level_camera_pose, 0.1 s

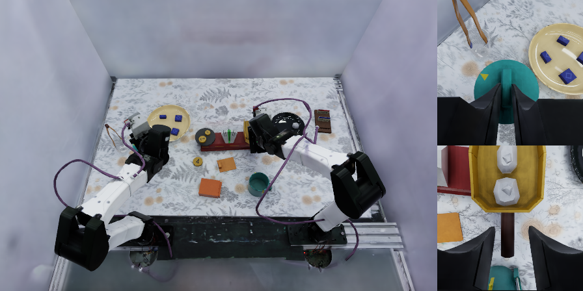R 141 874 501, -9 77 63, 99 -1 15, 41. L -292 797 476, -57 39 72, 78 0 62, 12. Camera 968, -2 87 50, 100 2 0
R535719375491577563599499515041 L427699369443539572578500562012

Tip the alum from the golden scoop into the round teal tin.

R534719376490576564599501514041 L427699369443539572578500562000
